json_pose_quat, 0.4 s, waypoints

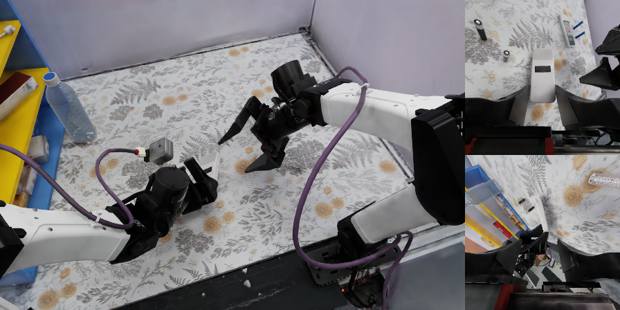R 258 -133 113, 30 60 -74, -58 -49 -65, 83. L 237 -42 55, 72 -50 -47, -21 -81 54, 55. Camera -137 3 702, 55 -17 -82, -31 -95 0
{"right": {"position": [0.258, -0.133, 0.113], "rotation": [0.362, -0.864, 0.349, -0.030], "gripper": 0.083}, "left": {"position": [0.237, -0.042, 0.055], "rotation": [0.304, 0.858, 0.023, 0.412], "gripper": 0.055}}

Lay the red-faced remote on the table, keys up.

{"right": {"position": [0.279, -0.142, 0.127], "rotation": [0.477, -0.787, 0.373, -0.119], "gripper": 0.084}, "left": {"position": [0.248, -0.048, 0.089], "rotation": [0.425, 0.828, 0.143, 0.336], "gripper": 0.040}}
